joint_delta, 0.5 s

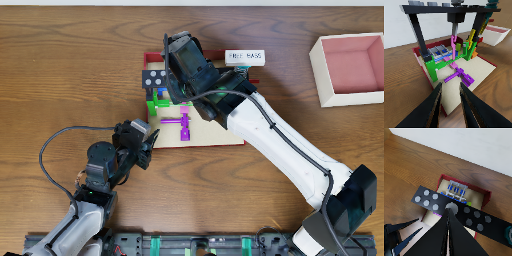R joints 43 102 95 -43 13 14, 378 47 243, 61 25 -75, 41 -91 3, 0. L joints -14 63 7 35 19 5, 286 129 115, 78 -51 -35, -54 -84 3, 31. Camera 24 27 900, 32 0 -95, 0 -100 0

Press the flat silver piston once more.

R498465461564510501500 L500500500500500500501
